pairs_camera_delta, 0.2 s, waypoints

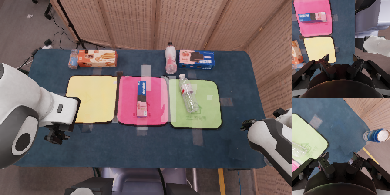R 455 171 667, 1 35 94, 66 70 -27, 85. L -270 94 547, -1 39 92, -9 92 -39, 85. Camera 842, 0 -34 -94

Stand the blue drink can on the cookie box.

R: position x=+68 y=+39 z=-20 rotation rx=+0.6 ry=+1.4 rz=+6.8 grip=-1 | L: position x=+0 y=+0 z=+0
